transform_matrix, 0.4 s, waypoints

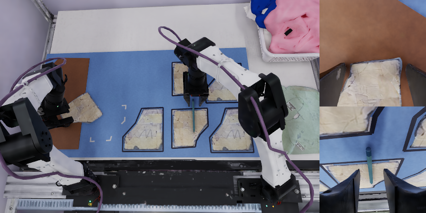R 307 -63 36, -13 -1 -99, 0 -100 1, 34. L 254 455 24, -28 46 -84, 84 54 1, 88. Camera 4 6 849, 33 7 -94, 3 -100 -7
right matrix: 0.991 0.003 -0.134 0.307 0.002 -1.000 -0.007 -0.063 -0.134 0.007 -0.991 0.036; gripper: 0.034
left matrix: -0.457 0.843 -0.283 0.254 0.708 0.537 0.458 0.455 0.538 0.009 -0.843 0.024; gripper: 0.088

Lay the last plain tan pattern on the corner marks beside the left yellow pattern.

right matrix: 0.991 0.003 -0.134 0.307 0.002 -1.000 -0.008 -0.063 -0.134 0.007 -0.991 0.036
left matrix: -0.481 0.861 -0.164 0.263 0.724 0.496 0.479 0.458 0.494 0.111 -0.862 0.070
